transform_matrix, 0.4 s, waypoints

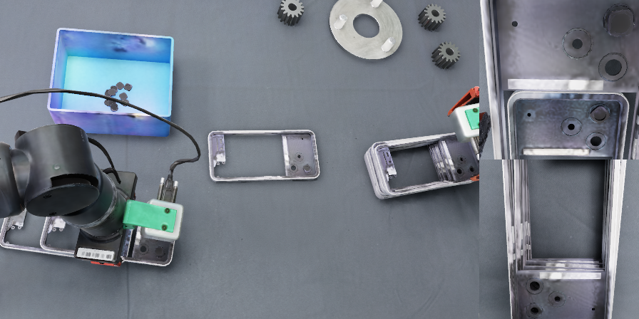R 373 -263 109, -2 19 -98, 100 9 0, 93. L 293 235 46, -4 -18 -98, -98 21 0, 80. Camera 163 197 696, 31 -19 -93, -9 -98 17
right matrix: -0.088 0.996 -0.021 0.373 0.977 0.090 0.191 -0.263 0.192 -0.004 -0.981 0.109; gripper: 0.093
left matrix: -0.210 -0.977 -0.041 0.293 -0.960 0.214 -0.181 0.235 0.185 0.001 -0.983 0.046; gripper: 0.080

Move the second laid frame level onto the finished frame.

right matrix: -0.082 0.996 -0.020 0.373 0.978 0.084 0.189 -0.266 0.190 -0.005 -0.982 0.109; gripper: 0.094
left matrix: -0.215 -0.976 -0.035 0.301 -0.960 0.218 -0.177 0.279 0.181 -0.004 -0.984 0.040; gripper: 0.068
